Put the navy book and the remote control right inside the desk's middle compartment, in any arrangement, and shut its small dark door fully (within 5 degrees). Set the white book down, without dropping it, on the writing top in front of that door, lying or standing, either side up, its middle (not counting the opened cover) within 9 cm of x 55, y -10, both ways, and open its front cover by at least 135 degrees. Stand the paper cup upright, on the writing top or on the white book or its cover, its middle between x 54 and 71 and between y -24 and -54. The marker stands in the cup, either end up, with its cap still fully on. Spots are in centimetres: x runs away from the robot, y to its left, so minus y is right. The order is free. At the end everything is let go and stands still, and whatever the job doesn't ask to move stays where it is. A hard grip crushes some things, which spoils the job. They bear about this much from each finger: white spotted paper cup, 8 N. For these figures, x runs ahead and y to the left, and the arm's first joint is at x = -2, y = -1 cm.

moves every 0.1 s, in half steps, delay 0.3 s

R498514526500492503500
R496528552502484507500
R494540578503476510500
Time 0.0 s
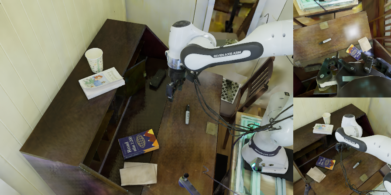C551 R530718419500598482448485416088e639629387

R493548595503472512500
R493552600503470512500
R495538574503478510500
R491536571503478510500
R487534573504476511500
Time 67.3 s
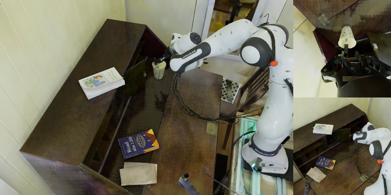C551 R517751522455577546434506425056e608645423

R543492403502482464500
R544490395502480461500
R540492387502478461500
R537494385502478464500
R533494412501486476500
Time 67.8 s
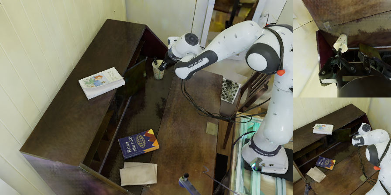C551 R519750508467584543449522417071e608639410

R527498415500486480500
R523502412498484479500
R521504423499488482500
R508506416499486484500
R502510411500484487500
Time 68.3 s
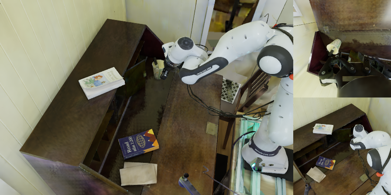C551 R521749491478589540467531411071e613635403

R501510416498486489500
R494514415498486493500
R487516415495486496500
R481518413494486498500
R475520411492486501500
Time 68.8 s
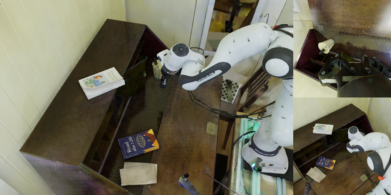C551 R518752477481591536480532408071e614634400

R469522409490484503500
R465524411489484504500
R474520435494488505500
R470524437492488507500
R467526435492486507500
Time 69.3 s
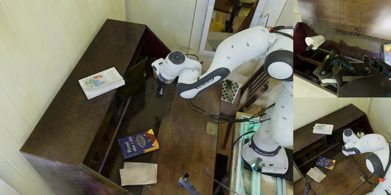C551 R511755461479593530489528405071e613634398

R459528424491484508500
R467524440492488507500
R464524438492488507500
R461524435492486507500
R454526428491484508500
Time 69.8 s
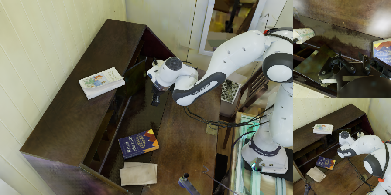C551 R503758448474594523496523403071e610635397

R462520444495488506500
R458522446495488506500
R453522442494488508500
R446524432491486508500
R457520447494488508500
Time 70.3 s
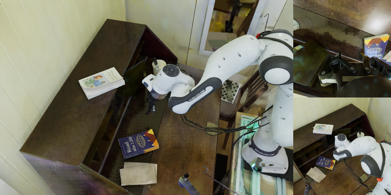C551 R496762436470594515503517402071e606637396

R456520449495488506500
R454522448494488508500
R446524439491486508500
R457520455494490508500
R455522453494490508500
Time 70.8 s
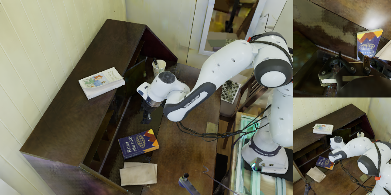C551 R489766423466594508511512401071e601639395

R451522448494488508500
R447524437492486507500
R455520453494490508500
R452520451494490508500
R449522449493488510500
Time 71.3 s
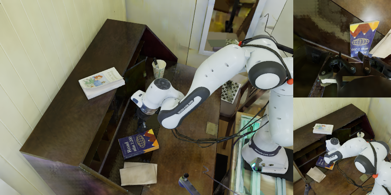C551 R481769411463593500518508402071e595642396

R446522439491486508500
R453520452492490507500
R456518459494492508500
R459516464494492508500
R462514467495492506500
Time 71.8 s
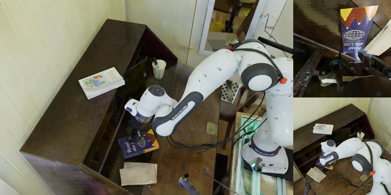C551 R473773398461592492526503404071e590647397

R467512470495494506500
R470510477495494506500
R478508486498496506500
R480506490498498506500
R483504492498498506500
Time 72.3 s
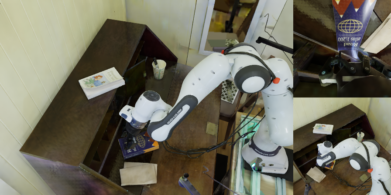C551 R467776390459590487532501405071e585651398

R484504488498498506500
R484504488498498506500
R484504488498498506500
R484504491
R488502496
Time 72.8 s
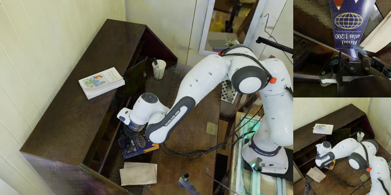C551 R465777387459590485534500406071e583653399

R492500501
R493500502
R495498504
R495498504
R496500502
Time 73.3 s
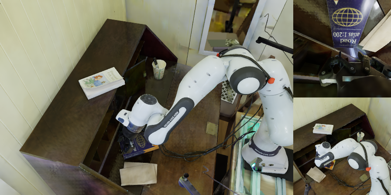C551 R463777385458589484534499406071e582654399

hold
hold
hold
hold
hold
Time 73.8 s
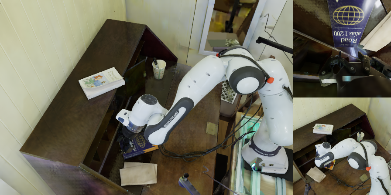C551 R462777386457589484534500406071e581654399

R484510501
R466520502
R460532503
R462542504
R473548502
R483548502
R490542503
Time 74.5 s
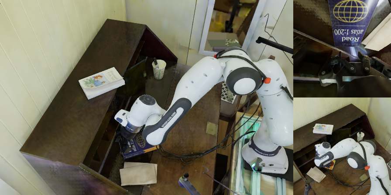C551 R459779386456588483534499406071e579657400

R493536502
R502522507
R509510512506500499500
R520502523506508495500
R535500534507514490500
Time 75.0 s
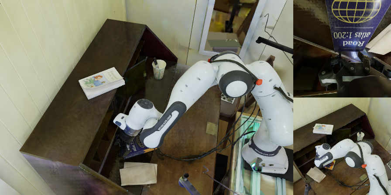C551 R458787386457588482534498406071e575662401

R547498541508520486500
R560494540506524482500
R570492540507526478500
R578492539505526476500
R568490529504520478500
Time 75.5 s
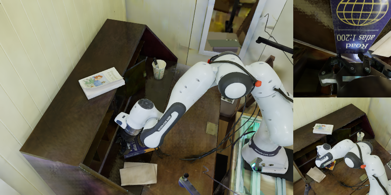C551 R460789391457589486529499404071e575662400

R568492523503520480500
R564492521503518480500
R563494520503518480500
R560496517502516481500
R556498515503514482500
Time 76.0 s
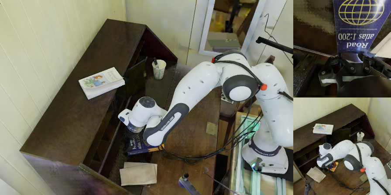C551 R466789396463593493517499402071e577658396

R553498513502512484500
R553500513502512484500
R553500513502512484500
R553500513502512484500
R547498508504510485500
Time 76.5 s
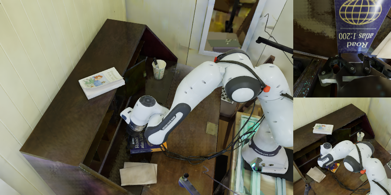C551 R470789399467594496511499401071e579656394

R542496504502506487500
R539494502501506488500
R536494502503504490500
R534494501503504490500
R534494501503504490500
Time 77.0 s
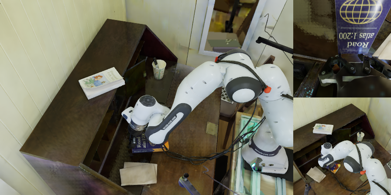C551 R473790401470595497507499400071e579655393

R530492500502504491500
R520492500501504496500
R510494500
hold
hold
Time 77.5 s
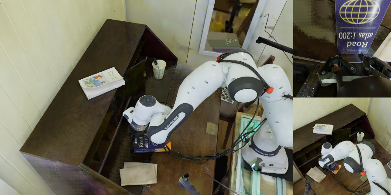C551 R476790401474596498506499400071e580654392

R493500500
R493500500
R493500500
R493500500
R493500500
R493500500
R494500501
R494500501
R490474500
R484448501
R496432499496504499500
R508426499491510498500
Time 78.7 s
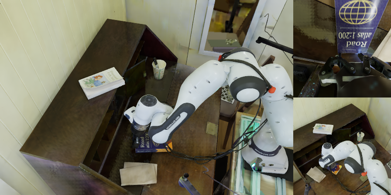C551 R478789401474597498505500400071e582652392

R534438498481520498500
R556452499473530500500
R576468499464536501500
R587474498463538499500
R591474496462538501500
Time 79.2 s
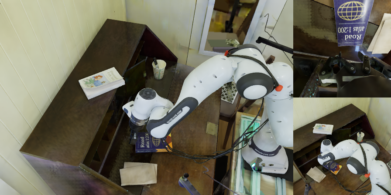C551 R476778401473596496498495400071e587648392

R589472495463538502500
R588470493463538502500
R588470493463538502500
R586470495465536503500
R587472498466536505500
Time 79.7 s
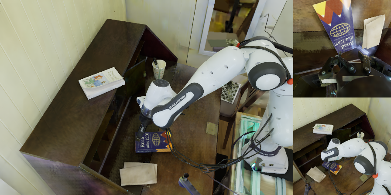C551 R488774400470593481471472408071e596642395

R584476498468536509500
R583478500470538513500
R582482501472538517500
R580486503474538518500
R579490505476538522480
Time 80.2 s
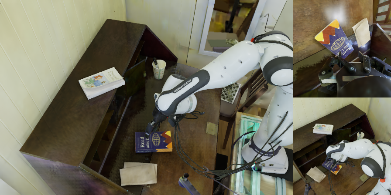C551 R501770400461587469450452428071e606636394

R577492508479538524480
R576496509482538527482
R574498511484540531492
R572500514486540532500
R574502518488542533500
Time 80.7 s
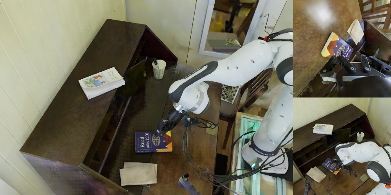C551 R513770399443575466441434454055e615633392

R573504523490542533500
R573506523490544533500
R570510523492542531500
R568514523494542528500
R555526524496536522500
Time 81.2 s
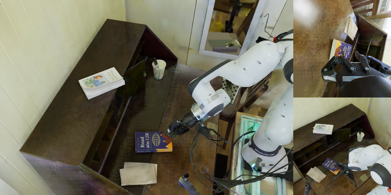C551 R524771399423558474446418479051e621631391

R543536523498530516500
R527550520500522510500
R513562520502516504500
R507556520506512499500
R503558520505510496500
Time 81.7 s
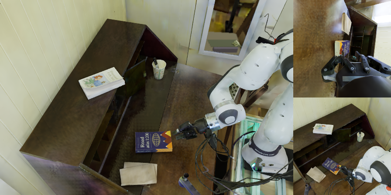C551 R532772399410541487459409497051e620632393

R496552519506508495500
R493550520506506495500
R493548520506506495500
R498540519506506495500
R501538518506506495500
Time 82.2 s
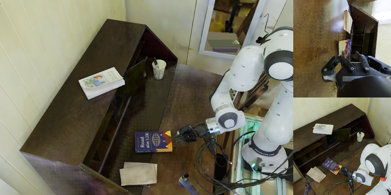C551 R532778399408538490461408500051e611635399

R501538518508506496500
R501538518508506496500
R500540517506506495500
R502536517506506495500
R504530515506506495500
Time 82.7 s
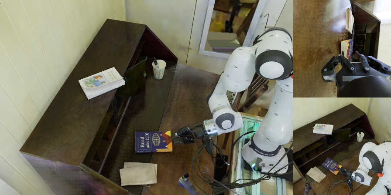C551 R530782400408538490461408499051e606638403

R505526516508506496500e486514525
R508522516508506496500e490512523
R508520516506506495500
R508520513505504496500
R506516509505504496500
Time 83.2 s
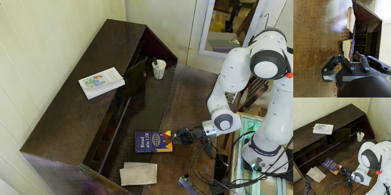C551 R529784400408539491461408499051e603640405

R504512505
R502508501
hold
hold
hold
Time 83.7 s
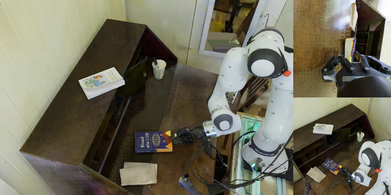C551 R530786402409540494460408498051e602641407

hold
R497504500
R493508500
R488508499
R485508496
R482506497
R481504496
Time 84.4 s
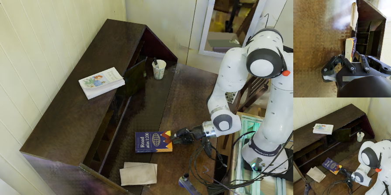C551 R530787402408540494460408498051e601642408

R481504496
R481504496
R486504495
R485504494
R486504492e499502504
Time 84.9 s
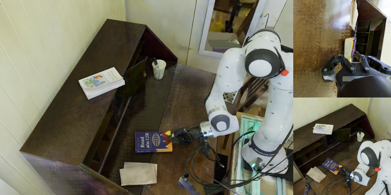C551 R526787402408539495461408498051e600643408

R489504492e499502504
R494504495
R496504499
R497504500
R497504500
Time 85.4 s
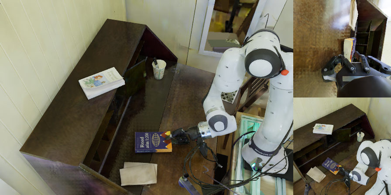C551 R524787401408540495461408498051e600643408

R497504500
R497504500500500497460
R497504500500500497460
R497504500498500499460
R497498500500500500462
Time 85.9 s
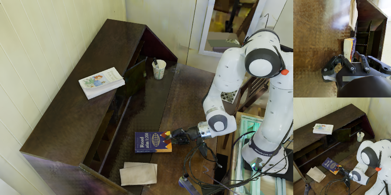C551 R524787401408540494460408498050e600643409

R498498499499500502469
R501498498500500500469
R501498498500500500469
hold
hold
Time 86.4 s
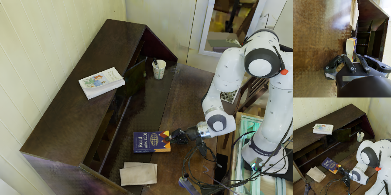C551 R523787401409541494459409498031e600643409

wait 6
R498476499499500504490
R498454499500500507490
R496430499500500510490
R497414500498500513490
R500400500497500510470
R504396501498502509472
R508394503498502506472
R508396506498502506473
R503410520498504506490
